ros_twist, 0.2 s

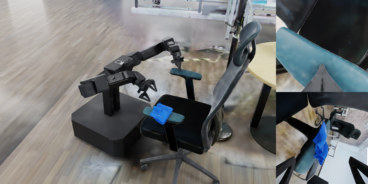R 599 -300 284, 90 -20 -40, 41 4 91, 99. L 568 191 229, 55 -35 -76, -73 -64 -23, 0. Base. Camera 1243 -1449 1208, -45 69 -56, 84 55 0

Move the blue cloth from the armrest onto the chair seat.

right_twist: {linear: {x: 0.014, y: 0.000, z: -0.016}, angular: {x: 0.01, y: -0.01, z: -0.01}}
right_gripper: {position: 0.100}
left_twist: {linear: {x: 0.000, y: 0.000, z: 0.000}, angular: {x: -0.02, y: 0.00, z: 0.00}}
left_gripper: {position: 0.000}
cmd_vel: {linear: {x: 0.000, y: 0.000}, angular: {z: 0.00}}
